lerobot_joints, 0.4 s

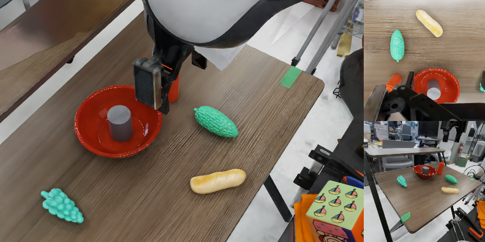R joints 2 7 3 -124 -2 129 2, 540 50 248, -4 -1 -100, -7 100 0, 88. Camera 308 346 724, 35 -44 -83, -79 -62 0
{"j1.pos": 1.9, "j2.pos": 7.3, "j3.pos": 3.4, "j4.pos": -123.8, "j5.pos": -1.7, "j6.pos": 129.1, "j7.pos": 2.4, "grip.pos": 100}

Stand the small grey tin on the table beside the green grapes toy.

{"j1.pos": 3.2, "j2.pos": 29.0, "j3.pos": 3.0, "j4.pos": -104.0, "j5.pos": -3.3, "j6.pos": 132.2, "j7.pos": 4.5, "grip.pos": 100}
